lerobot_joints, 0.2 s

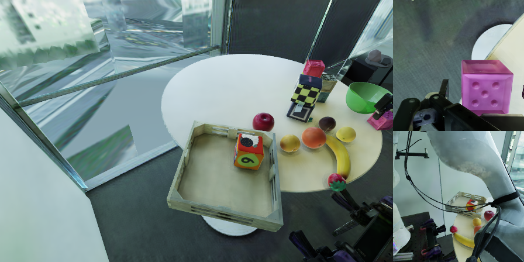R joints -26 30 -24 -121 20 145 -29, 368 -438 42, -1 1 -100, 47 88 1, 88. Camera 315 448 518, 58 -38 -72, -55 -84 0
{"j1.pos": -25.8, "j2.pos": 30.1, "j3.pos": -23.8, "j4.pos": -121.0, "j5.pos": 20.3, "j6.pos": 144.6, "j7.pos": -29.3, "grip.pos": 100}

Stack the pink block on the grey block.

{"j1.pos": -25.8, "j2.pos": 30.6, "j3.pos": -23.6, "j4.pos": -120.6, "j5.pos": 20.5, "j6.pos": 145.3, "j7.pos": -29.9, "grip.pos": 100}
